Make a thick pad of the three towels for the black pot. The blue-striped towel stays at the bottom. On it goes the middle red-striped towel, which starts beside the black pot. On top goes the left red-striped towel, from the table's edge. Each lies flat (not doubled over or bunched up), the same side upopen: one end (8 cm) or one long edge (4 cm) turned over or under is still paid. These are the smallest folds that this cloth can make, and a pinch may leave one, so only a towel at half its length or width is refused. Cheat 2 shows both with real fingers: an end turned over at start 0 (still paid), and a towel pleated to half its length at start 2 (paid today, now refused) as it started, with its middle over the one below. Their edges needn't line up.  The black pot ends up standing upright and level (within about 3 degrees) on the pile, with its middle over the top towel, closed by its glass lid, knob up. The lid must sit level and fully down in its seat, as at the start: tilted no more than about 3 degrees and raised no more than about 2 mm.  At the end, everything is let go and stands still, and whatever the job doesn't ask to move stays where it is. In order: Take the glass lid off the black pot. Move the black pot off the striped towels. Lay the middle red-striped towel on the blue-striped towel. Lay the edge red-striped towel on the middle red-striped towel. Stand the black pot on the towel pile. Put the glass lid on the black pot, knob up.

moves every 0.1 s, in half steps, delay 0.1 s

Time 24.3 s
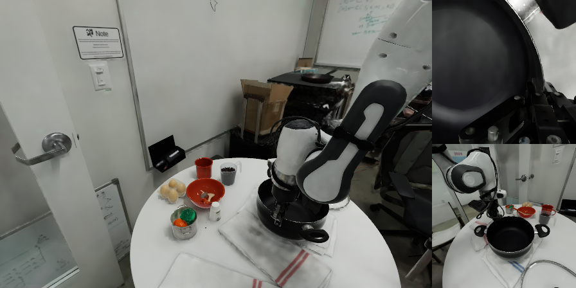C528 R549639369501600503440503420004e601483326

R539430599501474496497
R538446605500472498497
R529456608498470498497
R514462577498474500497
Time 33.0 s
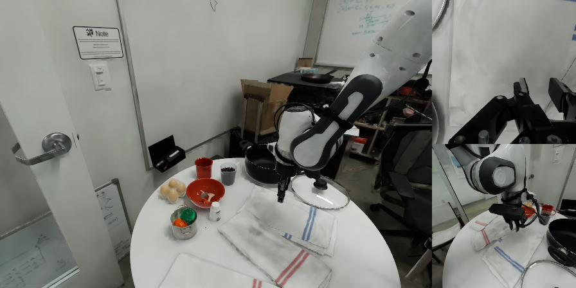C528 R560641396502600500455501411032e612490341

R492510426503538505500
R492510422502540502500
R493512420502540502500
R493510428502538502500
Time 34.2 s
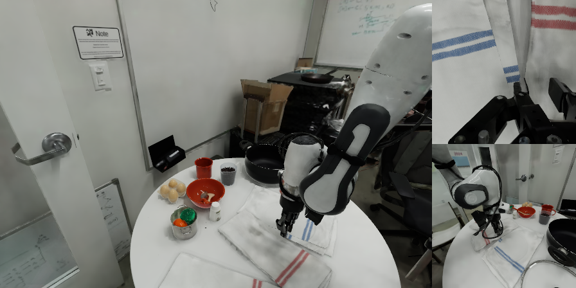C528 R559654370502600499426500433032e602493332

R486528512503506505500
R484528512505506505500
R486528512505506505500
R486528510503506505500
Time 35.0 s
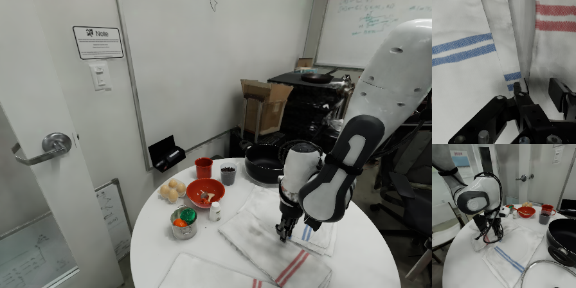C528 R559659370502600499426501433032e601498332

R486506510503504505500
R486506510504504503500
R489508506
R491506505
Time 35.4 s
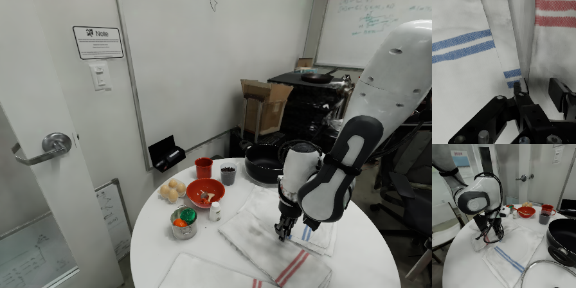C528 R558659371501600500425500434032e601498332

R495504503
hold
hold
hold
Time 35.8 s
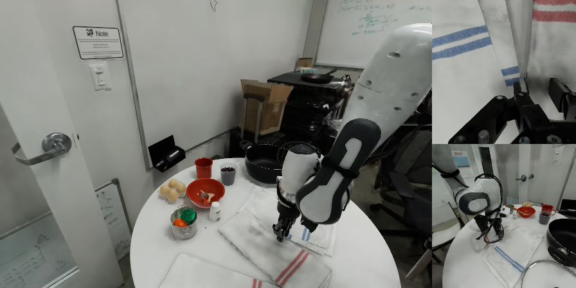C528 R557660371500600501425501434032e600499332

hold
hold
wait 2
R500498498500500500469
R500498498500500500469
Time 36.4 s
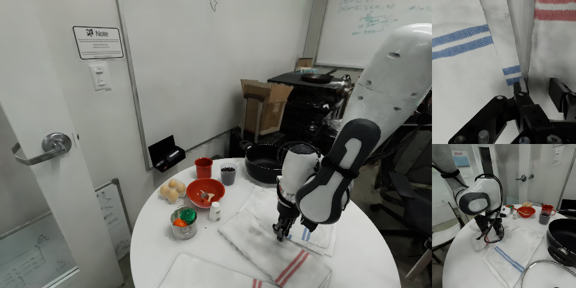C528 R557660371501600501424501434030e600500332

R502498498500500500472
R502498498500500500482
R502498498500500500492
R502498498500500500492
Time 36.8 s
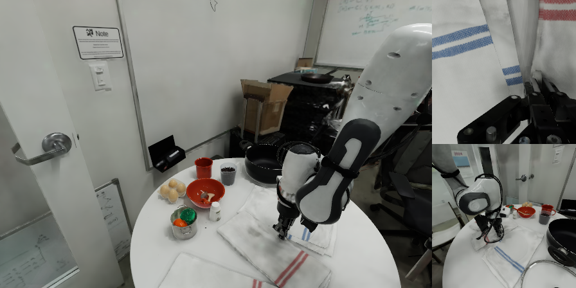C528 R557660371501600501425501434009e600499332

R502498498500500500492
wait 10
R500472500
R500446500
R500416500
R502394498
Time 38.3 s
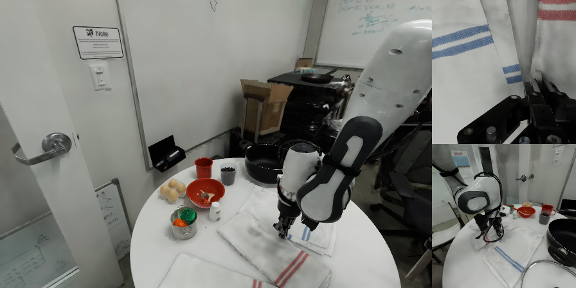C528 R557657372500600501424501435009e601497331

R513388510498498500492
R523388522496494497492
R539416545497488495492
R549442562495478495492
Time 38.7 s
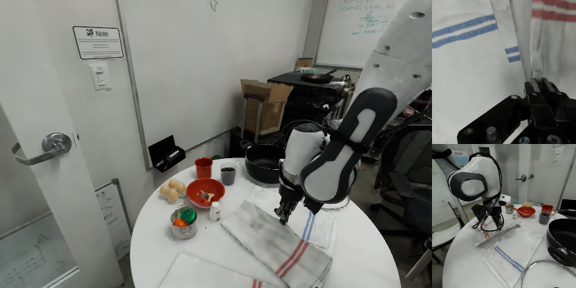C528 R556643374499600503424501435009e603486331

R551468563494476497492
R549486571496474497492
R545494574496472499492
R532498566494474499492
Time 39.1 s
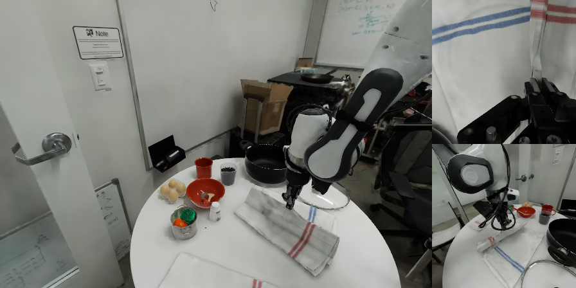C528 R564637385500600503430502429009e609481334

R527504573494474499492
R526510581496474499492
R519516572496476501492
R519542570496482501492
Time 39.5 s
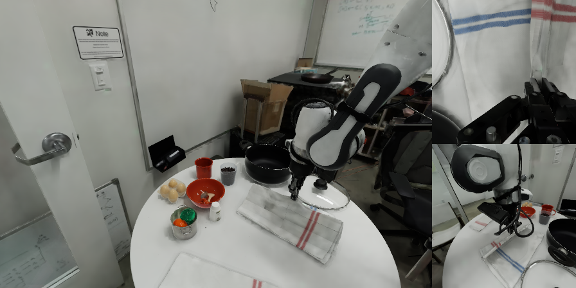C528 R571636394501600502437502423009e614481339

R522564566496486501492
R512562553496488501492
R509572548496490501492
R504570541498492502492
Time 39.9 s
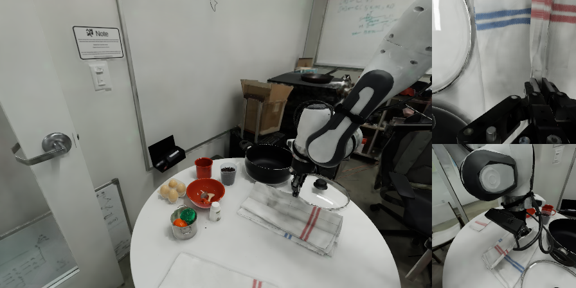C528 R576641402500600502440502420009e618486344

R502568539498492502492
R499558534498492502492
R497554530498492502492
R494548527498492502492
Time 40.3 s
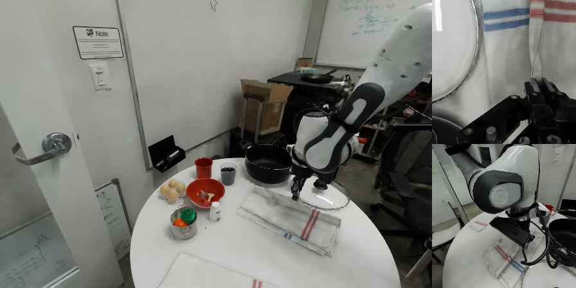C528 R578648405501600501440501420009e618493347

R492544523498494502492
R493540521498494502492
R493538519498494502492
R493538517498494502492
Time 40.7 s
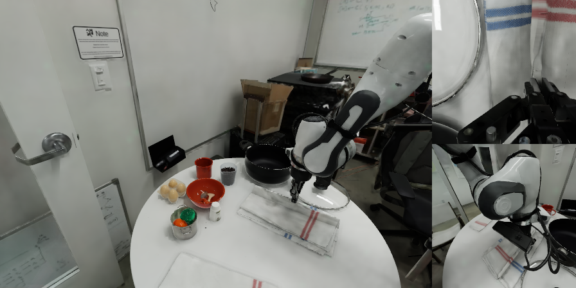C528 R578652406501600502440502420009e618497348

R495538517498492502492
R495534515498492502492
R495530515498492502492
R494524513498494502492
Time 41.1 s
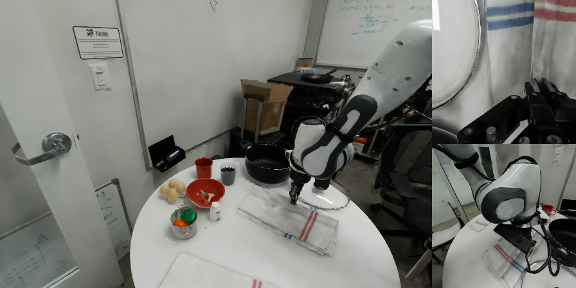C528 R578654407501600502440502420009e618500348

R494520513498494502492
R494516513498494502492
R494516513498494502492
R494514511498494502492
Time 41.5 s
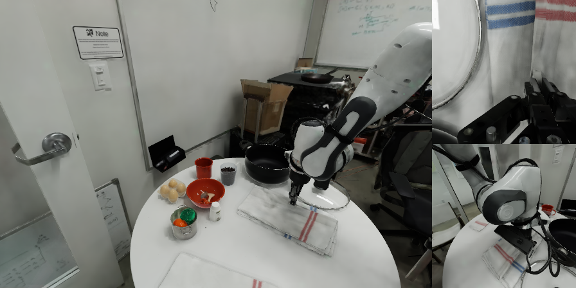C528 R578656407500600501441501420009e619501349

R496510510
R497506506
hold
hold
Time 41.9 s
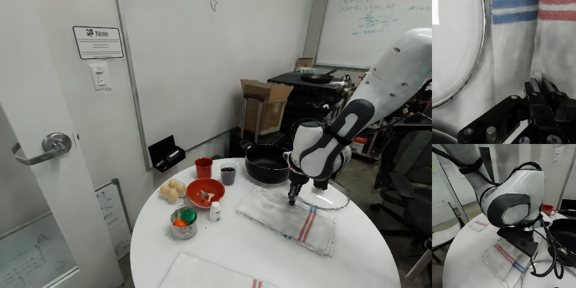C528 R578657409500600501442500418009e620504350

R499496496
R501496496
R503496496
R502496498
R502496498
R502498498
R502498498
R502498498
R502498498500500498523
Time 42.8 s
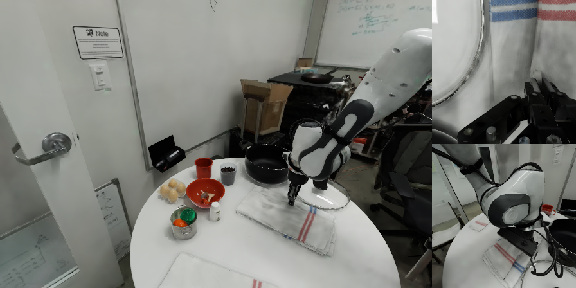C528 R577658409499600500443500418009e620504350

R502498498500500498523
R502498498500500498522
R502496498500500498512
R504496499
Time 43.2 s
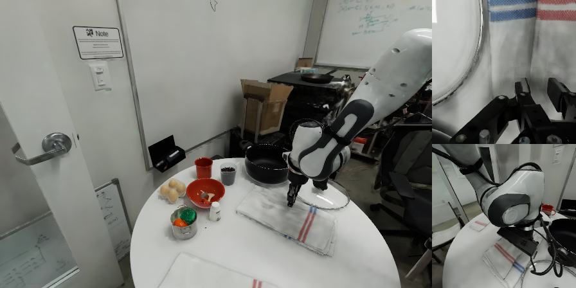C528 R577658409499600500443500418030e620504350

R504496499
R504496499
R502496498
R502496498
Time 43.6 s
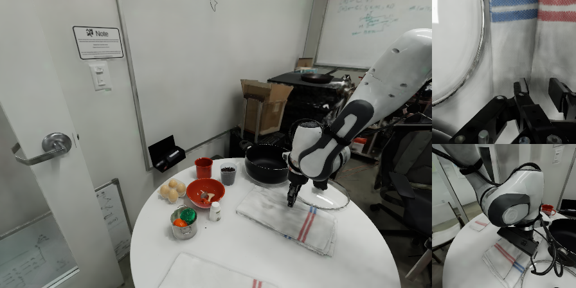C528 R577658409500600501443501418032e619504349

hold
hold
hold
R500478498
R500456500
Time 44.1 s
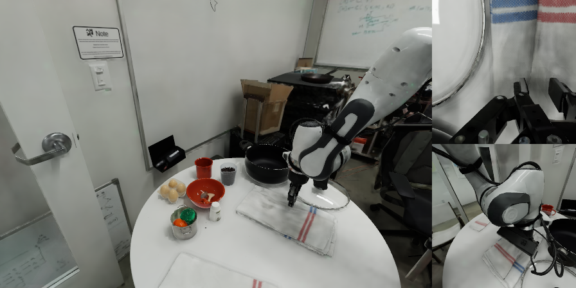C528 R577657409500600501443501418032e619503349

R484436485
R469424469500498500500
R450442447498496500500
R438466431498494500500
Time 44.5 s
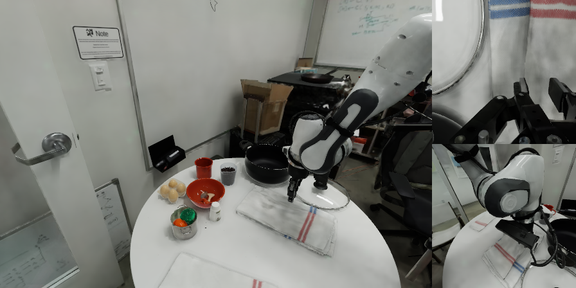C528 R575649408500600501443501418032e618497348

R431488424498494500500
R451502441
R450506447500494502500
R447506451502494502500
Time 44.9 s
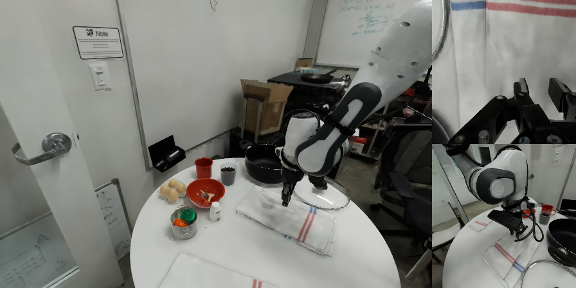C528 R566646397501600500446500416032e613493343

R438504447502494502500
R446502459501496504500
R440502456503494505505
R439504452503494505505
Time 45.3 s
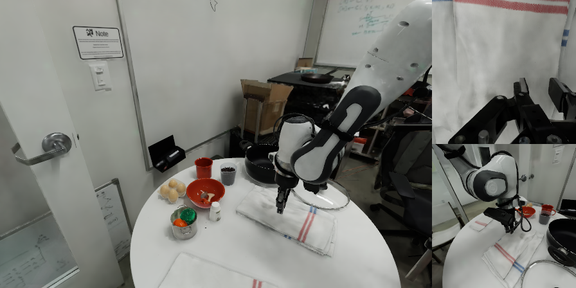C528 R558647389502600499449500414032e609493339

R432504447503494505500
R442504458503496505500
R438506456501494504500
R436508455501494504500
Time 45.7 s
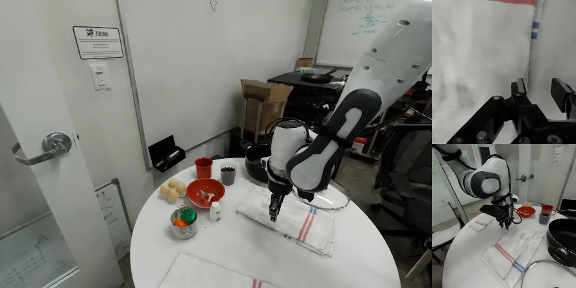C528 R550647380502600499451500413037e605493335

R429508450501494504500
R439508462501496504500
R432510459501496504500
R428512458501494504500
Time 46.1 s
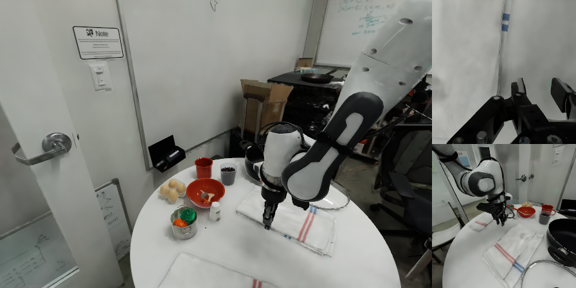C528 R543646372501600500454500411037e601493331

R421514451501494504500
R433516463502494502500
R430520458
R428524458500494502500
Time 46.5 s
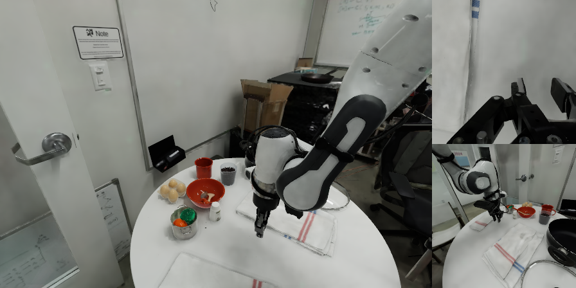C528 R534645364501600500457501410037e597493326

R420526453500494502500
R433526465
R427528462501494504505
R424528457501494504505
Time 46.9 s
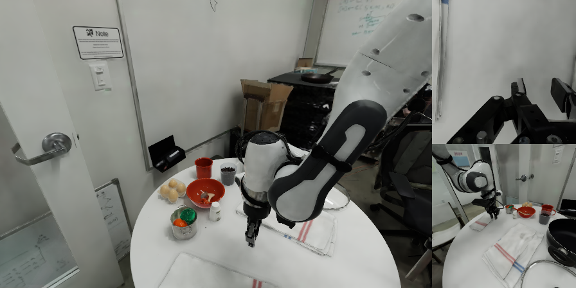C528 R526645356501600500460501408037e594494321

R417528450500494502500
R429528460
R429538462500496502500
R432548467499496504500
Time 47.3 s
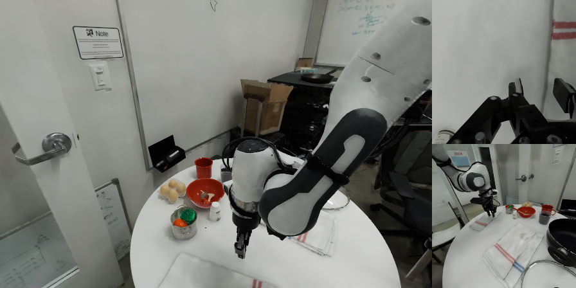C528 R518646348502600500463501407042e591497317

R436554470
R440554472499496504500
R452546484
R464548494
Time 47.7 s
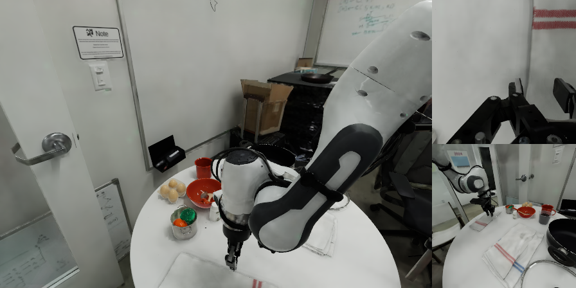C528 R512649342501600501465501406042e589502314

R473550504
R479550507
R481550507
R481546507
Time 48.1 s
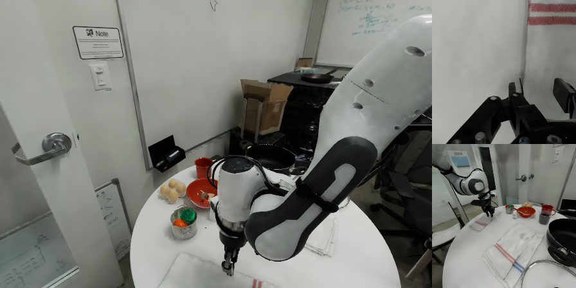C528 R510653341501600501466501406042e588506313

R481544507
R481542507
R481542505
R481536505
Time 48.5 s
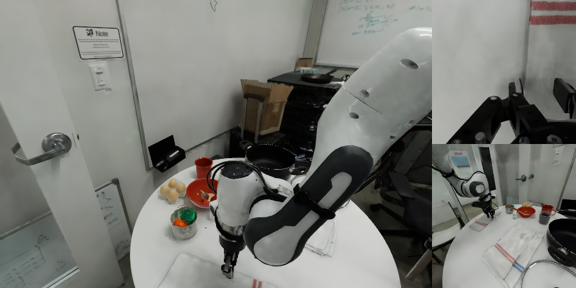C528 R510656341501600501466501406042e588510313

R481530505
R483526505
R483522505
R483522503
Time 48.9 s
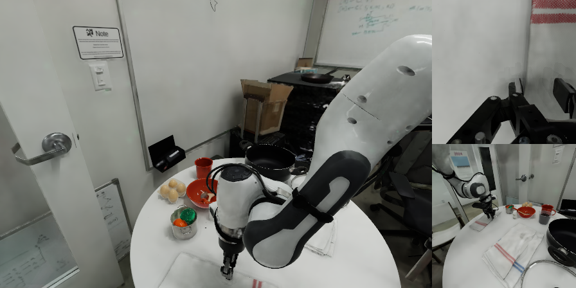C528 R510658341501600501466501406042e588512313

R483518503
R483512505
R485504506
R489496506
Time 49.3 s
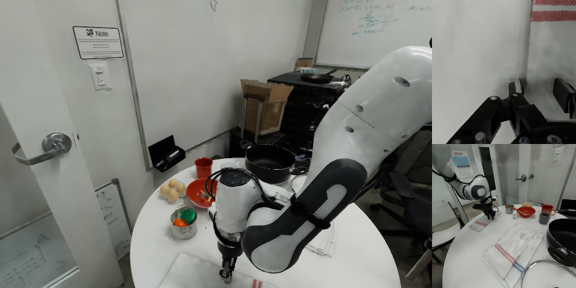C528 R509661341501600501466501406042e588515313

R495494503
R500494500
R502496498
R505498497
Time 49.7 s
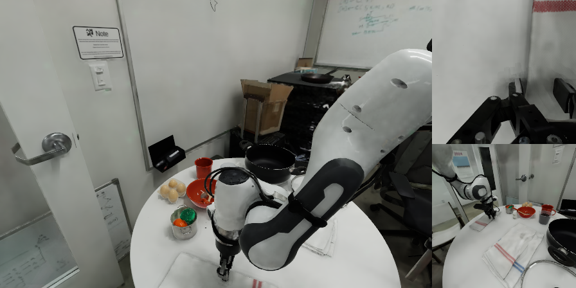C528 R507661342500600500465500406042e588516314

R505498497
R504498499
R504496499
R504496499
R504496499
R504496499
R504496499
R504496499500500500460
R504496499500500500460
R502496498500500500462
R502496500500500500472
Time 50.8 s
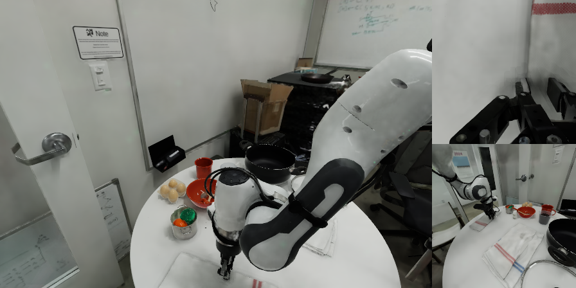C528 R508661342500600500465500406023e588516314

R500496500500500500482
R500498500500500500491
R500498500500500500492
R500500500500500500492
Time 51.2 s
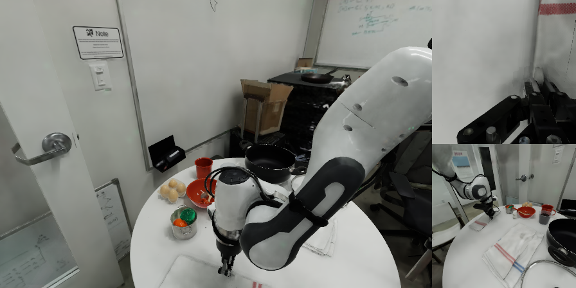C528 R508660342500600500465500406009e588516314

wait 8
R509478497
R517454495
R526426490
R534402489
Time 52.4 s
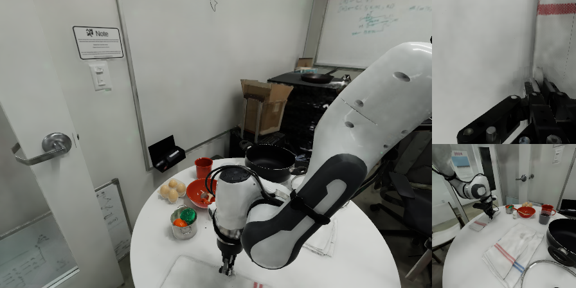C528 R508658341500600500465500406009e588512314

R548392491
R559390495
R579410511500504500492
R592430523502506500492
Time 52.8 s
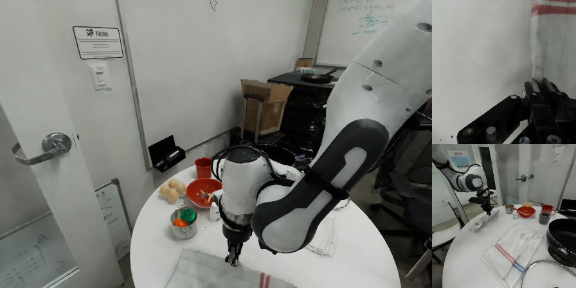C528 R513645340500600500466500406009e589498314

R583452525502506500492
R584470532500506502492
R581480537500506502492
R569486537
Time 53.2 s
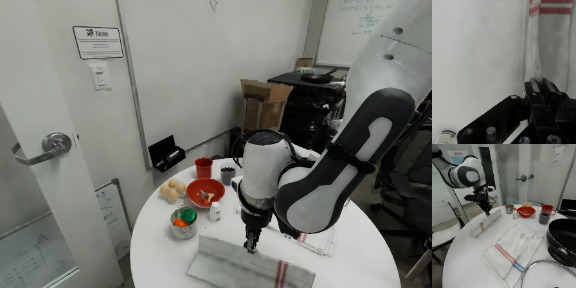C528 R525639344501600500462501408009e594487316

R570488542502504502492
R572488546501504504492
R562488540
R563486547501502504492
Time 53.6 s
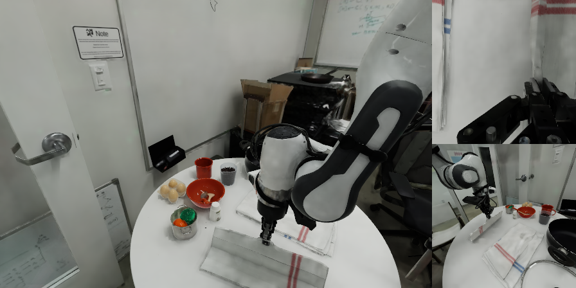C528 R536638351501600500458501409009e597483320

R564486553502504502492
R555486549
R554486557502502502492
R553488563501504504492
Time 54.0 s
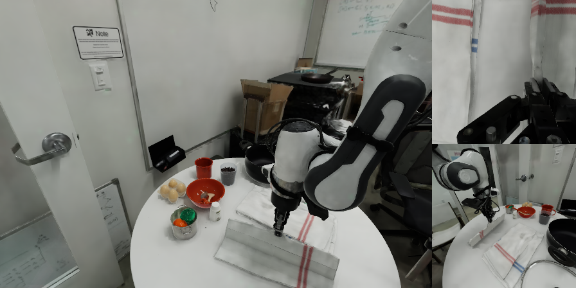C528 R547638358502600500454501411009e601480325

R545488560
R546488568501504504492
R543490574501504504492
R534490566
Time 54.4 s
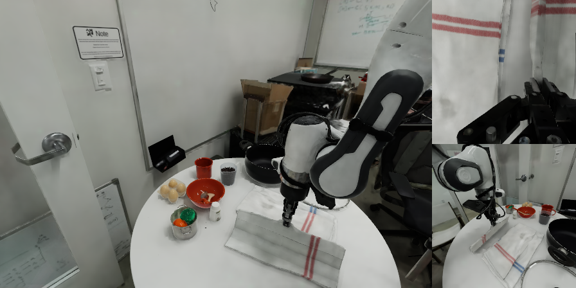C528 R556637366502600500451501413009e606479330

R531490574501502504492
R528490579501504504492
R520492576
R517492584501504504492
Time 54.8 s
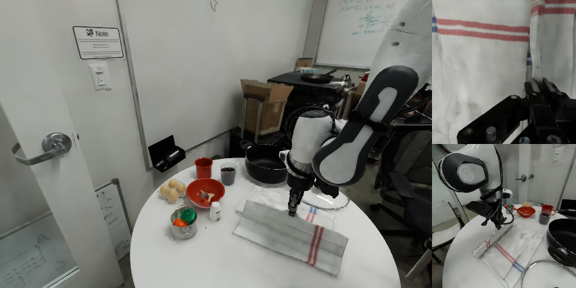C528 R563637376501600500447501415009e611479334

R516494590500504502492
R513498581
R515508585500504502492
R516518590500504502492
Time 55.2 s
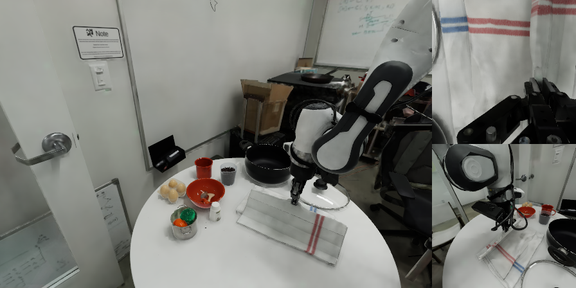C528 R569635387501600501444501417009e615479338

R510524579
R510546575
R511564573
R503562555
